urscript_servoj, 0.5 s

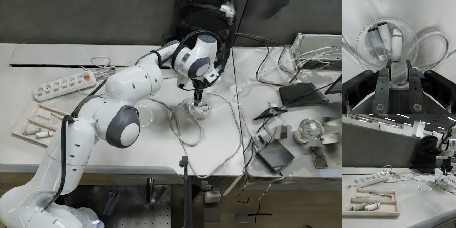R joints -28 63 -21 -56 13 104 52, 538 -483 103, -25 4 -97, -96 12 25, 26. Camera -40 -352 1150, 44 -1 -90, 0 -100 1
servoj([-0.4807, 1.0926, -0.3739, -0.9855, 0.2229, 1.8148, 0.9042])
rq_move(179)

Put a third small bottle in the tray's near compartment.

servoj([-0.5081, 1.1651, -0.3673, -0.9350, 0.2386, 1.8450, 0.9074])
